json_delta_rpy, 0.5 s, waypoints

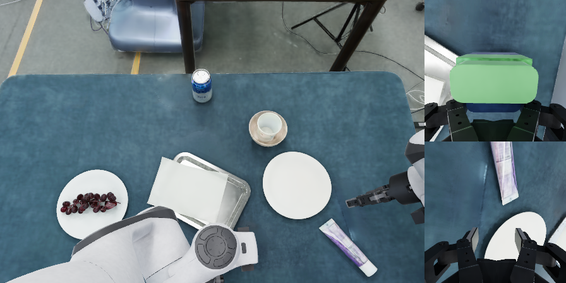R 417 -416 83, -8 53 -84, -31 79 53, 50. L 273 -32 49, -1 -1 -100, -99 -11 1, 61. Camera 250 -28 882, 38 2 -92, 2 -100 -1

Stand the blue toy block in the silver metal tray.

{"right": {"position": {"x": -99.5, "y": 3.3, "z": 1.6}, "rotation": {"roll": -25.0, "pitch": -4.7, "yaw": 16.4}, "grip": 0.75}, "left": {"position": {"x": 70.1, "y": 25.7, "z": 40.6}, "rotation": {"roll": 0.3, "pitch": 0.0, "yaw": -0.2}, "grip": 0.25}}
